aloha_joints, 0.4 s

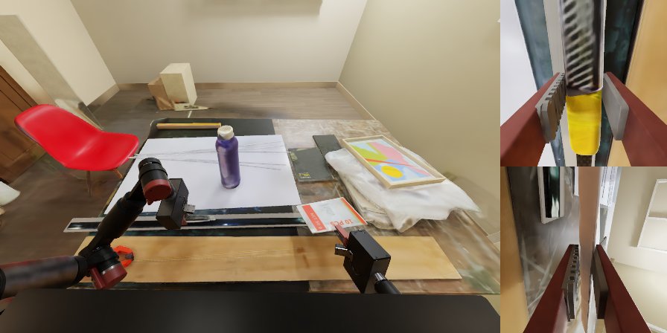R joints 51 -81 -88 -128 15 23 -100, 343 -293 102, 91 11 -40, 39 9 92, 10. L joints -112 -88 137 -117 -21 128 30, 402 249 57, 3 0 -100, -100 -5 -3, 27. Torso joints 492. Base. Head 0 47. Camera 109 0 659, 68 1 -73, 1 -100 0
[-1.963, -1.536, 2.385, -2.037, -0.361, 2.233, 0.519, 0.38, 0.895, -1.416, -1.541, -2.241, 0.256, 0.409, -1.739, 0.14, 0.492, 0.000, 0.000, 0.000, 0.000, 0.819]

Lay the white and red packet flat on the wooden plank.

[-1.928, -1.558, 2.430, -2.087, -0.340, 2.271, 0.476, 0.33, 0.775, -1.485, -1.553, -2.244, 0.192, 0.294, -1.738, 0.08, 0.492, 0.000, 0.000, 0.000, 0.000, 0.817]
